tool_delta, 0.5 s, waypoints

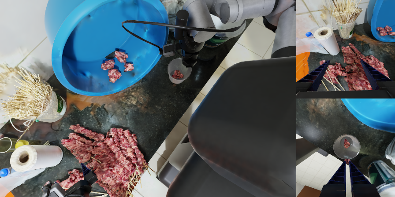R 163 706 375, 0 100 0, -3 0 100, 12. L -290 667 -90, -51 58 63, 80 4 60, 103. Camera 874, -1 96 28, 100 1 0

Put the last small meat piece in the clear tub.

R503503582500501501497
